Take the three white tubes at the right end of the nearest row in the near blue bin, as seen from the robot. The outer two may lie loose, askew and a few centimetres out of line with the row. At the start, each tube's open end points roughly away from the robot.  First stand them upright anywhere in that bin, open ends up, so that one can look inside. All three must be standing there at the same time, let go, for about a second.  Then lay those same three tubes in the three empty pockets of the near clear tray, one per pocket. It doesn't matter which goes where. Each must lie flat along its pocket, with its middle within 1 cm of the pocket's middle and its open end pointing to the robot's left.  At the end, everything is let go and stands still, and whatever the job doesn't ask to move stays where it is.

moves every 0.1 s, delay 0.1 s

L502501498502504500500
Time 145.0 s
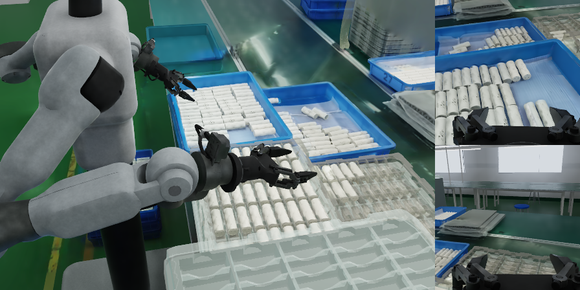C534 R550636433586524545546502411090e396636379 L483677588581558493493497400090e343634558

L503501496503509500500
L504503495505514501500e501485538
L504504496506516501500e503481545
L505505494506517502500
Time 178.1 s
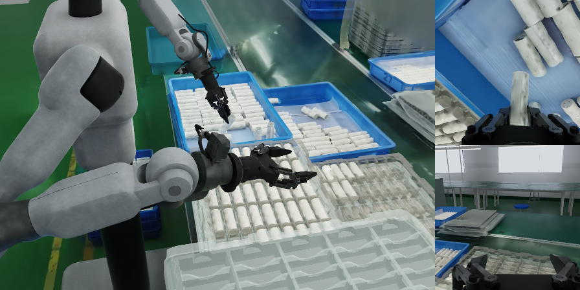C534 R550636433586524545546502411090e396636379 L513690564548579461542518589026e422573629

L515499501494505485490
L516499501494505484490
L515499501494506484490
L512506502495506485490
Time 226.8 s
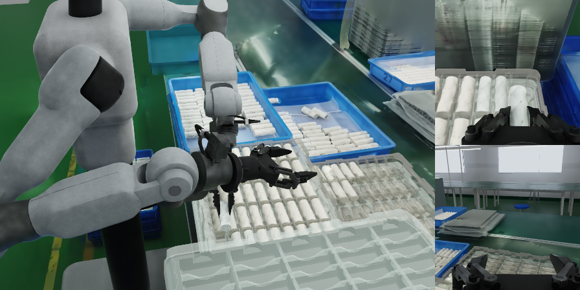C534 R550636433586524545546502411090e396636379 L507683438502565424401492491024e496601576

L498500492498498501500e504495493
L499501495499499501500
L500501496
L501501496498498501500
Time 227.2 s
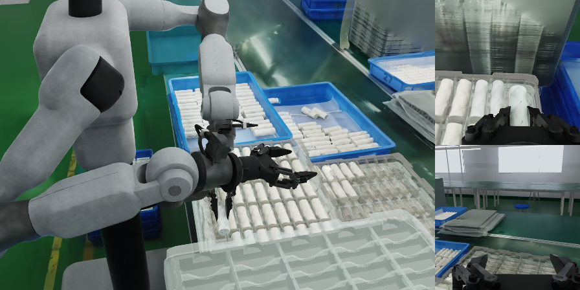C534 R550636433586524545546502411090e396636379 L506683435502563423401490489024e497602574

L500501495
L500501496e503496495
L502499497e503493495
L503500500
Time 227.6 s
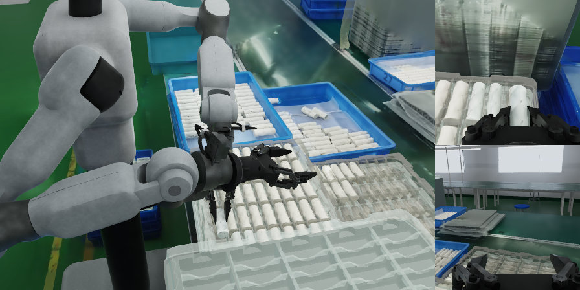C534 R550636433586524545546502411090e396636379 L505683433502562421401489488024e498603573

L503501502
L502500501
L502500501
L502500501
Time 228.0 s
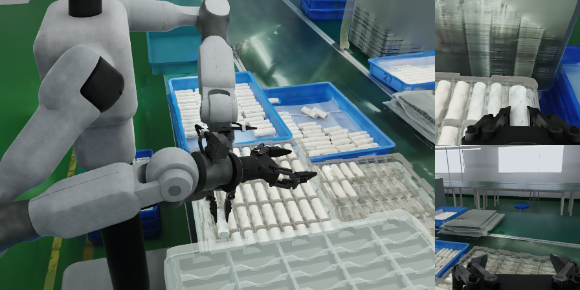C534 R550636433586524545546502411090e396636379 L506683433503562421401489488024e498602572

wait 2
L502502493
L503504485499499500500
L502507480
L502509481
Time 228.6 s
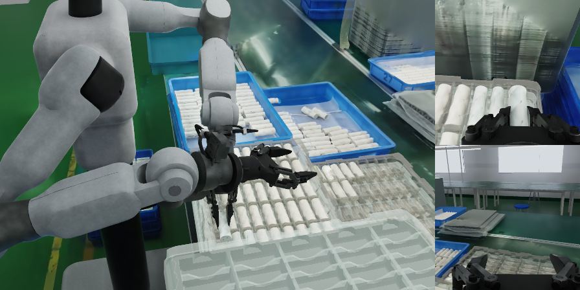C534 R550636433586524545546502411090e396636379 L507684430504561421401490487024e499603569

L503507485
L502507490e503501487
L501508492e503500489
L501509495
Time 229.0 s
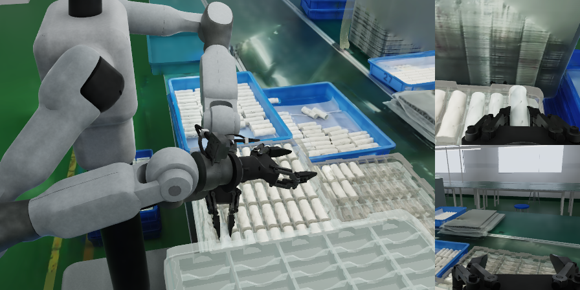C534 R550636433586524545546502411090e396636379 L507687424503561421401489487024e500605564

L501506496
L499506498
L498506498
L498507499
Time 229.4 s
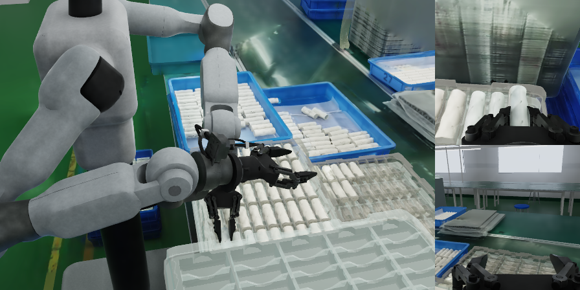C534 R550636433586524545546502411090e396636379 L508689423504561421401489487024e500606562

L499506499
L500506500
L500505500
L500504500500499501514
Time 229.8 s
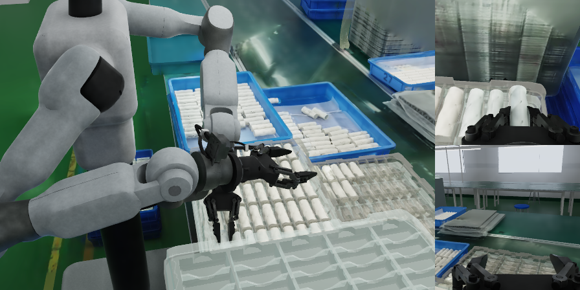C534 R550636433586524545546502411090e396636379 L508691423504561421401489487025e500607561

L500502500500499501506
Le501497497
L498501499e501497497
L498501499
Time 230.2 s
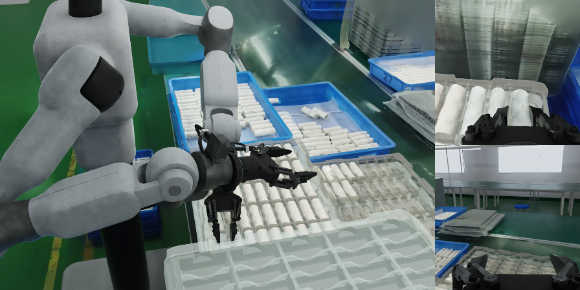C534 R550636433586524545546502411090e396636379 L508692423504561421402488486031e500607561

hold
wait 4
L498494504
L498488508
L498481517
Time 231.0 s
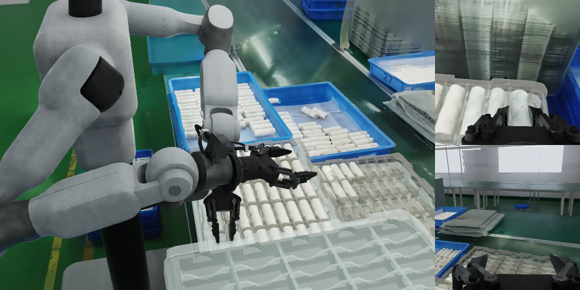C534 R550636433586524545546502411090e396636379 L507691424504561421402488486030e500605562

L498476522
L499476528500500499540
L498480527500500499540
L498484524500500499529
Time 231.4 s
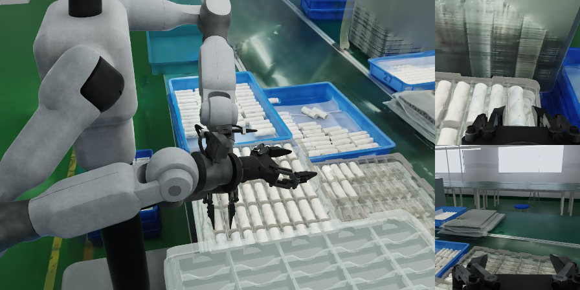C534 R550636433586524545546502411090e396636379 L506683433503561421402488486050e499599571

L497487520500500499511
L499490517
L500493514
L500494512
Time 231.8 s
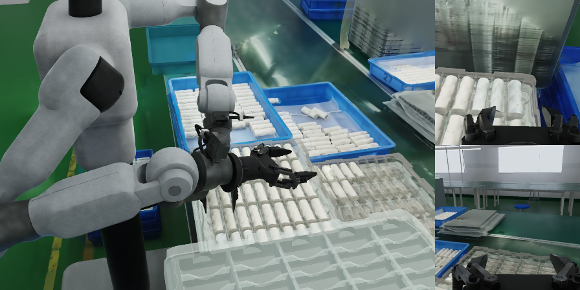C534 R550636433586524545546502411090e396636379 L504679440504562421402489486069e496595578

L500495510
L501496508
L502496507
L502496506
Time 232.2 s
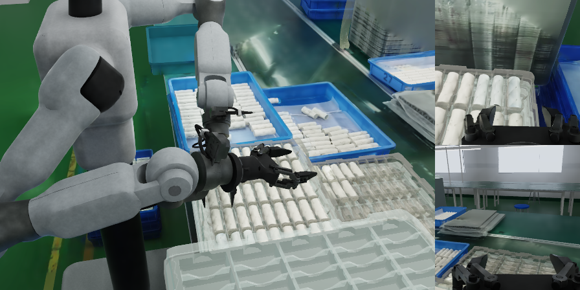C534 R550636433586524545546502411090e396636379 L504678444504562421402488487069e495594582

L502496506
L502496506
L503496505
L503497503
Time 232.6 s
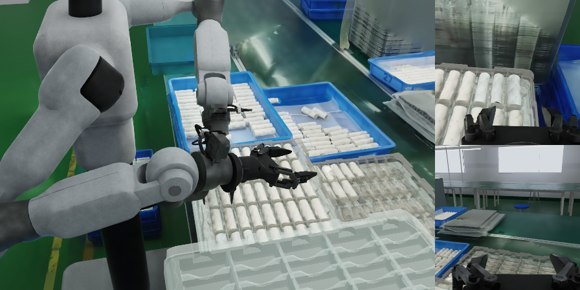C534 R550636433586524545546502411090e396636379 L503677446504562421402488487069e494593583

L502498502
L502498501
L503498501
L503498501
L502498501
hold
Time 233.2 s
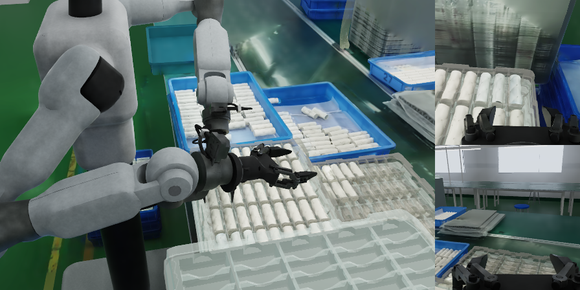C534 R550636433586524545546502411090e396636379 L504677447504562421402489486069e494592584

hold
hold
hold
hold
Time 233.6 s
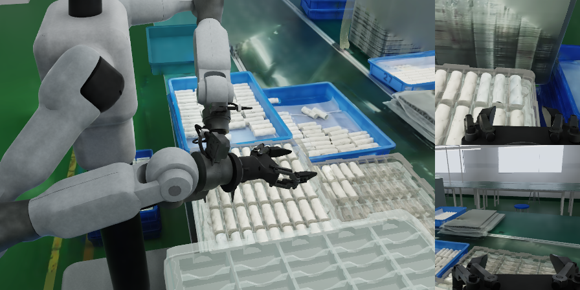C534 R550636433586524545546502411090e396636379 L504677447504562421402489486069e494592584

hold
hold
hold
hold
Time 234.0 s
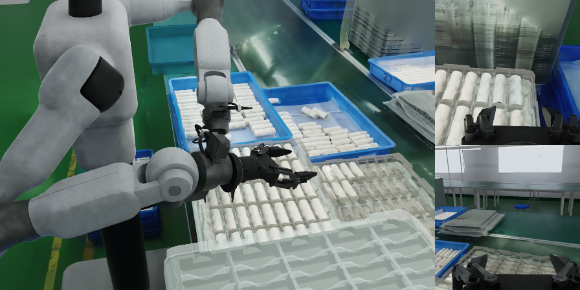C534 R550636433586524545546502411090e396636379 L504677447504562421402489486069e494592584

hold
hold
hold
hold
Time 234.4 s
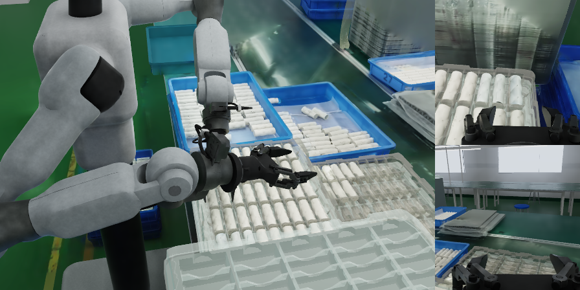C534 R550636433586524545546502411090e396636379 L504676447504562421402489486069e494592584

done
